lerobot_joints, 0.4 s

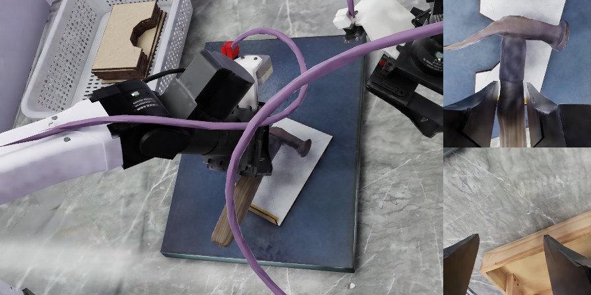R joints 7 100 88 -69 -15 -56, 333 -244 141, 11 28 -95, 91 -42 -2, 72. L joints -49 104 77 -37 -6 -34, 276 -3 88, 39 -26 -88, -26 -95 17, 30. Camera -19 -189 717, 43 33 -84, 13 -95 -30
{"right_j1.pos": 7.2, "right_j2.pos": 100.1, "right_j3.pos": 87.9, "right_j4.pos": -69.3, "right_j5.pos": -14.9, "right_j6.pos": -55.7, "right_grip.pos": 84, "left_j1.pos": -48.5, "left_j2.pos": 103.8, "left_j3.pos": 77.1, "left_j4.pos": -36.7, "left_j5.pos": -6.4, "left_j6.pos": -34.1, "left_grip.pos": 35}

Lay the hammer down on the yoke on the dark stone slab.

{"right_j1.pos": 7.2, "right_j2.pos": 100.1, "right_j3.pos": 87.9, "right_j4.pos": -69.3, "right_j5.pos": -14.9, "right_j6.pos": -55.7, "right_grip.pos": 84, "left_j1.pos": -49.6, "left_j2.pos": 105.7, "left_j3.pos": 78.1, "left_j4.pos": -31.3, "left_j5.pos": -10.0, "left_j6.pos": -37.5, "left_grip.pos": 0}
